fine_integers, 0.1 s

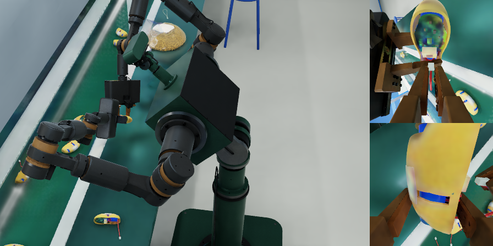R 439 -74 160, -7 50 -86, 65 68 34, 36. L 452 -32 188, -1 -80 -60, 3 60 -80, 5. Base. Camera -48 1417 1331, 13 -78 -61, -99 -16 0
43913,-7431,16004,-9549,-26525,-6706,3637,45231,-3222,18824,434,28098,-14017,502,0,0,0

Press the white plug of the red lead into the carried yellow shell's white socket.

43913,-7431,16004,-9540,-26535,-6729,2933,45319,-3261,18759,446,28122,-14040,237,-2,-1,1
